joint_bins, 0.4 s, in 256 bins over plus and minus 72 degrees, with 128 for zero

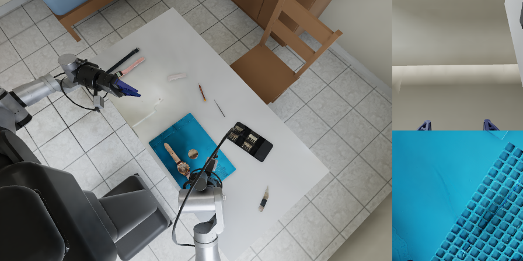R joints -44 -44 36 -112 -51 92 -66, 385 -142 56, 25 16 -96, 53 -85 -1, 63. L joints 4 59 1 -82 159 69 -72, 372 281 210, 47 -88 0, -1 0 -100, 36. Camera 355 -120 892, 15 20 -97, 78 -62 -1

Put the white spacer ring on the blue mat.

149 105 113 118 120 119 131 157 128 128 128 128 128 128 128 92
